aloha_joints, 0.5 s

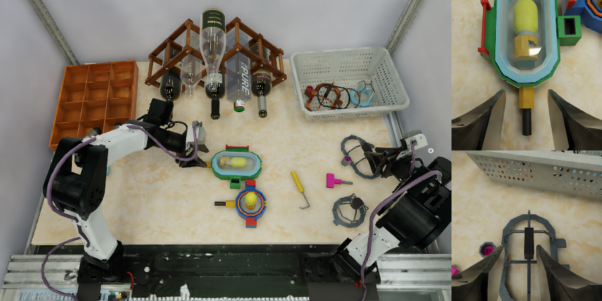R joints -48 92 28 37 -70 -21, 318 -436 89, 91 38 -17, 38 -92 -8, 34. L joints -19 105 62 -21 57 61, 319 63 67, -4 -87 -49, -100 6 -2, 46. Camera -153 -37 957, 48 4 -87, 0 -100 -4
[-0.334, 1.830, 1.081, -0.363, 0.986, 1.068, 0.52, -0.843, 1.611, 0.489, 0.644, -1.220, -0.373, 0.39]

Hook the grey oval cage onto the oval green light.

[-0.331, 1.927, 1.037, -0.245, 0.984, 1.072, 0.52, -0.780, 1.753, 0.487, 0.894, -1.134, -0.285, 0.37]
